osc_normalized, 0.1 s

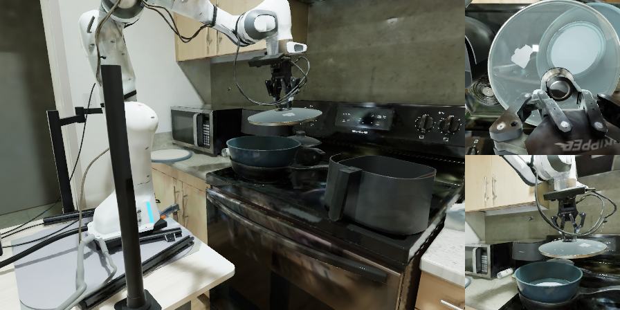R 480 -217 293, 13 -4 -99, 2 100 -4, 46. Camera -333 -839 355, 65 72 -24, 74 -67 0

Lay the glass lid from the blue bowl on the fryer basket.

[-0.005, -0.164, -0.019, 0.003, 0.016, 0.001, 0.87]
